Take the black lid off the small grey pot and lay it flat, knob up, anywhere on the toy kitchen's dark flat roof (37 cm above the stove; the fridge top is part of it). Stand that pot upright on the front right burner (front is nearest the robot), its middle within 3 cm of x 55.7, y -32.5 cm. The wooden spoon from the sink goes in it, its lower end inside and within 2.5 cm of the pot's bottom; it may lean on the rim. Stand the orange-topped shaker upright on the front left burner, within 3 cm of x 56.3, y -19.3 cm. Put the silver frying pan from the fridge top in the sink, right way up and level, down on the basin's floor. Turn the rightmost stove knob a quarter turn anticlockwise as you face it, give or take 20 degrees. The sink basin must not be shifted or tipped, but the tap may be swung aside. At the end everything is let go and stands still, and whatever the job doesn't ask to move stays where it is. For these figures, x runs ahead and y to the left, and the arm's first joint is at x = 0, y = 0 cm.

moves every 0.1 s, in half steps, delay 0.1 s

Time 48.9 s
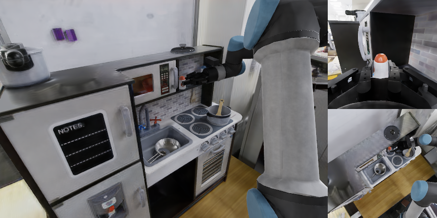C528 R518568440404512475475500597031

R557492465
R537494476
R520496487
R511498494
R506498497
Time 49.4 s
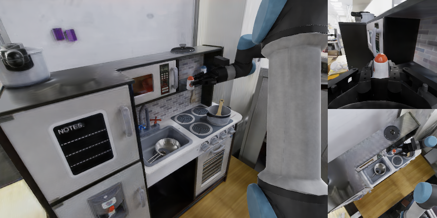C528 R525567435404512475475500597031

hold
hold
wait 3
R507504495501514504490
R515508490499528510490
R528522484500554516490
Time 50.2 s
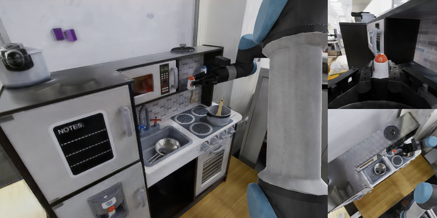C528 R526567435403511478478500597031

R539532478501576520490
R547558477501596520490
R553580478500608516490
R556614482497616507490
R558638483494618499490
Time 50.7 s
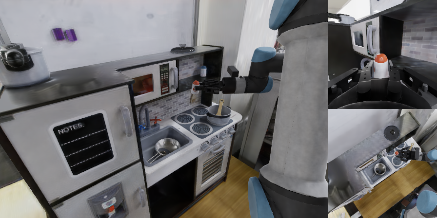C528 R532574432402501522522500598031

R553670486490606487490
R547694489487592480490
R535696491489568479490
R523690494489548481490
R513666494492528487490
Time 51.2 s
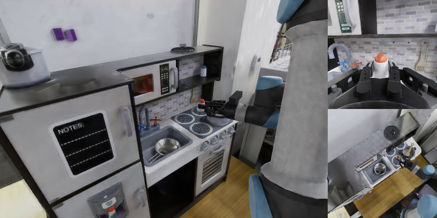C528 R539600431425509565565501576031

R506646497495516493490
R502610498497508496490
R500582498
R498554498
R498534498
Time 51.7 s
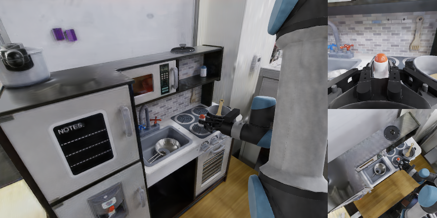C528 R540617431430512570571500571031

R496522499500500500523
R496514499500500500523
R496510499500500500523
R496508499500500500523
R496506499498500500517
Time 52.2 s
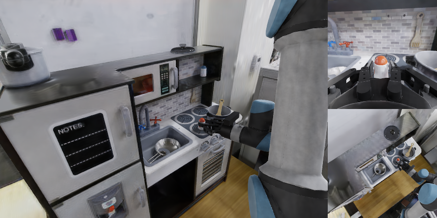C528 R540620430430512570571500571052

R498506498
R498504498
hold
hold
hold
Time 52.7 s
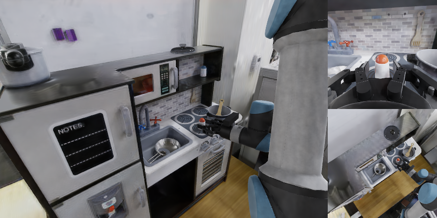C528 R540621430430513570571501571054

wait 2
R520494485498504502500
R538490468497510505500
R572486441486522516500
R601482420478532528500
R621486419461540548500
R632490424449542566500
R631500442439540582466
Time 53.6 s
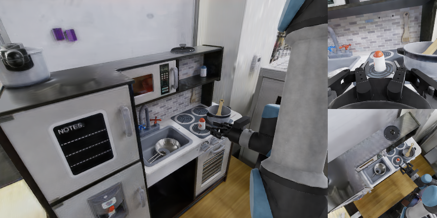C528 R553619421438512578578519559054

R626508461435538593466
R619522482434532599466
R613532501432528603490
R606548521433520607481
R603560537433516609500
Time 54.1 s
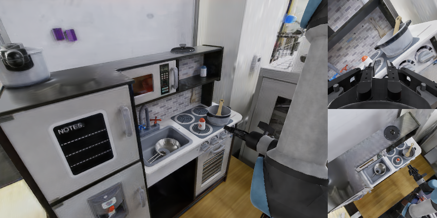C528 R571622417447512584563571530020

R601572552434510611500
R598580562434506611500
R591588567436502603500
R585592568441500594500
R569584558454498574500
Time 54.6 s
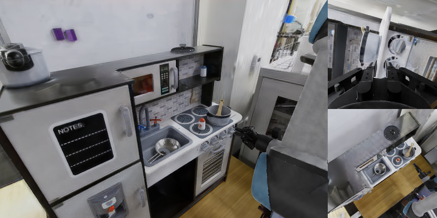C528 R585633425444510582514599497020

R553574547466498554500
R535554531479500534500
R523534519489500520500
R514518510493500509500
R509508505
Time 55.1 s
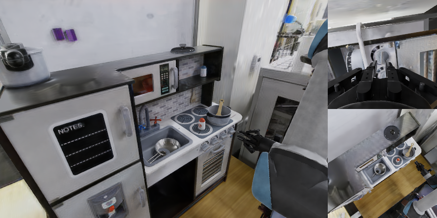C528 R591642431441509580492598483020

R507504503
R504502501
hold
hold
hold
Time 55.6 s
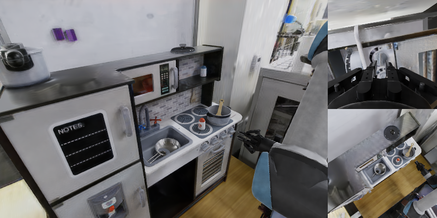C528 R592643431441509580491598482020

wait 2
R488502516
R474504532500500502500
R468504543
R465504548
R471502537509498491500
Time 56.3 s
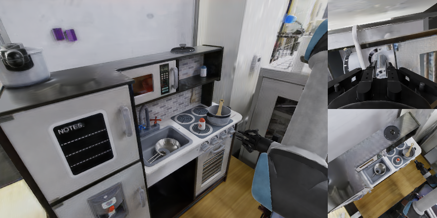C528 R589644435441509580491598482020

R480500527517498477500
R486498516536496454500
R491498509549494434500
R495498505561492418500
R496498503567490407500
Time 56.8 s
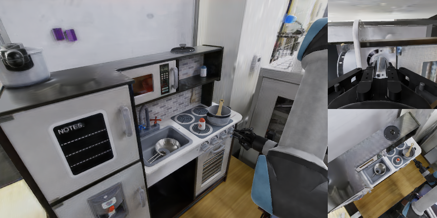C528 R587644438441508580511599497020

R496496501572488402500
R496496501574488400500
R496496501574488398500
R496498501576488398500
R496498501576490398500
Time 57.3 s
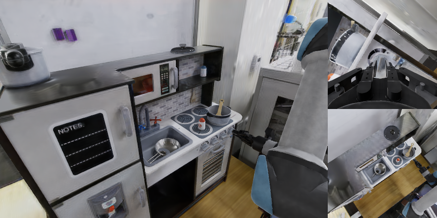C528 R587644438441509580553579530020

R496498503576490398500
R496498503574490400500
R496498501572490402500
R496498501560490416500
R496498501550492432500
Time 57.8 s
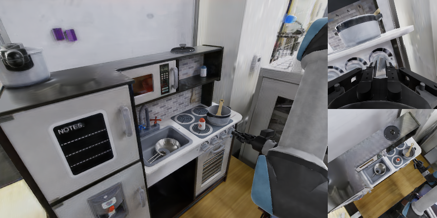C528 R587644438441508580580520557020

R496498501534494455500
R498498500520496473500
R498498500512498484500
R498498500505500493500
hold
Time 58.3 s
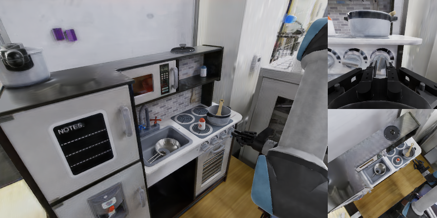C528 R587644438441508580580497560020

hold
hold
hold
hold
R511492480500500500540
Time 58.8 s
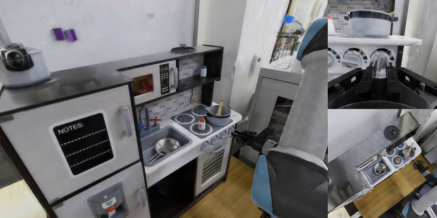C528 R587644438441508580580496559020

R525486462500498500540
R533480451500498500540
R538476446500500500540
R532480457500500500540
R522484470500500500536
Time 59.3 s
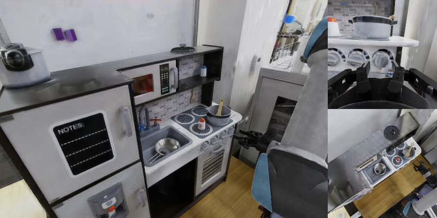C528 R591641433441509580580496560059

R514490484500500500525
R509494491500500500525
R505496495500500500513
R506498497
R504500499
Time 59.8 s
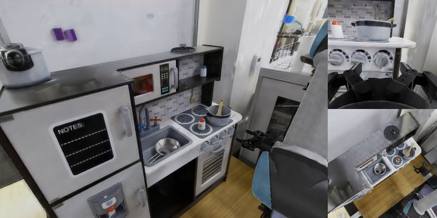C528 R592640430441509580580496560085

hold
hold
hold
hold
hold
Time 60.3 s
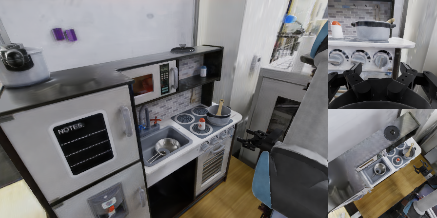C528 R592640431441509580580495560085

hold
hold
hold
hold
hold
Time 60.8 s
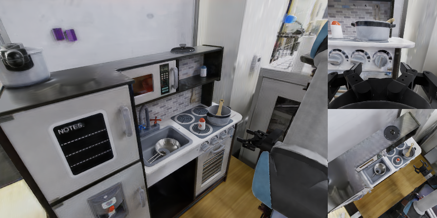C528 R592640431441509580580495560085

hold
hold
hold
hold
hold
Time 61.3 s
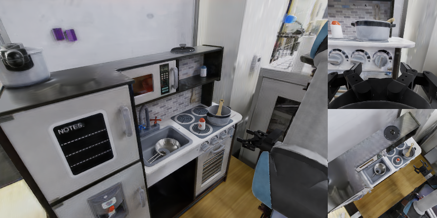C528 R592640431441509580580495560085

done
